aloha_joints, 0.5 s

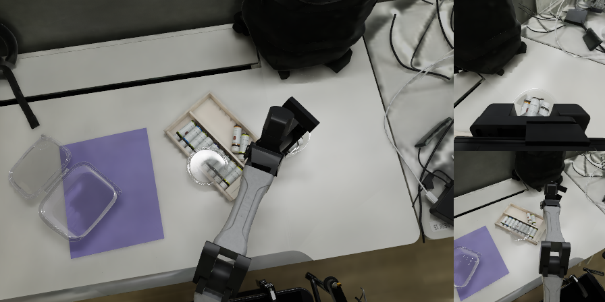R joints -32 160 146 -29 14 19, 553 -378 79, 47 -58 -66, -82 -57 -8, 21. Camera 251 -164 1089, 27 -5 -96, -18 -98 0
[-0.558, 2.795, 2.556, -0.511, 0.250, 0.335, 0.29]

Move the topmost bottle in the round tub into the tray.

[-0.557, 2.792, 2.555, -0.432, 0.254, 0.329, 0.21]
